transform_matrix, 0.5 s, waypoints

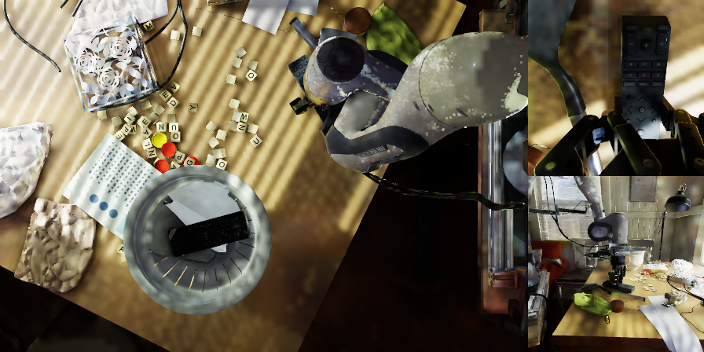R 425 -125 20, 1 -1 -100, 83 56 0, 43. Camera 533 94 1313, 0 -4 -100, -100 -1 0
matrix: -0.561 0.828 0.007 0.425 0.828 0.561 -0.006 -0.125 -0.009 0.003 -1.000 0.020; gripper: 0.043

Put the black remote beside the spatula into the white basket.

matrix: -0.558 0.830 -0.014 0.461 0.830 0.558 0.021 -0.076 0.025 0.001 -1.000 0.130; gripper: 0.003
